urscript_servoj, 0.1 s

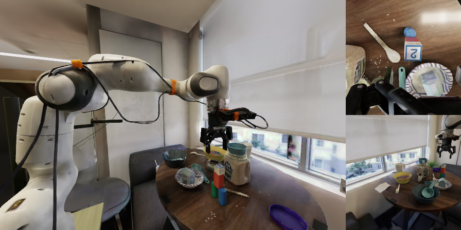R joints -2 7 -11 -90 0 96 -97, 577 -133 212, -2 -1 -100, -100 9 1, 88. Camera 216 -457 403, 43 90 -7, 90 -44 -2
servoj([-0.0383, 0.1235, -0.1855, -1.5782, -0.0052, 1.6790, -1.6907])
rq_move(0)

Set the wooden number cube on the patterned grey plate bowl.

servoj([-0.0514, 0.1556, -0.1870, -1.5372, 0.0235, 1.6838, -1.7545])
